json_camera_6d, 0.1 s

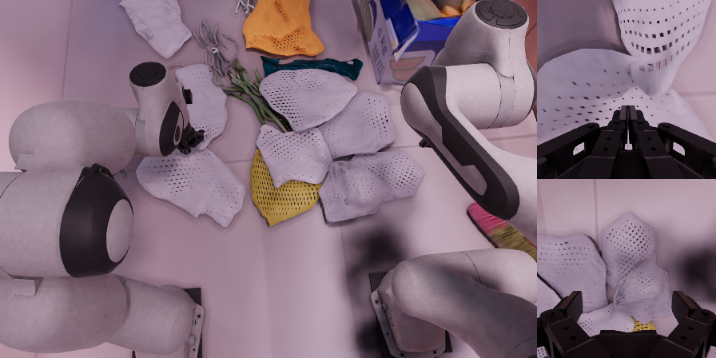R 325 -117 858, 1 35 94, 8 93 -35, 85. L -222 -81 1065, 2 36 93, 100 -7 0, 1. Camera 1074, -1 -34 -94
{"right": {"position": [0.325, -0.117, 0.858], "rotation": [0.997, -0.080, 0.014, 0.080, 0.935, -0.346], "gripper": 0.085}, "left": {"position": [-0.222, -0.081, 1.065], "rotation": [-0.067, -0.928, 0.366, 0.997, -0.071, 0.002], "gripper": 0.001}}

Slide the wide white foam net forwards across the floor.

{"right": {"position": [0.325, -0.117, 0.858], "rotation": [0.997, -0.080, 0.014, 0.080, 0.935, -0.346], "gripper": 0.085}, "left": {"position": [-0.214, -0.043, 1.061], "rotation": [-0.076, -0.936, 0.345, 0.997, -0.075, 0.016], "gripper": 0.000}}
